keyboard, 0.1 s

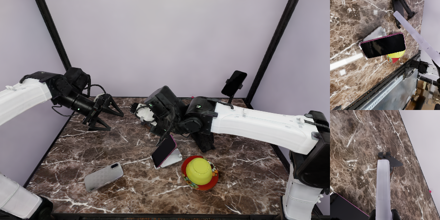R -31 408 418, -38 61 69, 36 -59 72, 13. L -186 418 418, 77 64 0, 64 -77 0, 94. Camera 660, 1 65 76, 100 -1 0

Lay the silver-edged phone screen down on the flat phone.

R> a1 f3 s4 i1 q2 l3 x13 L> d1 r2 w1
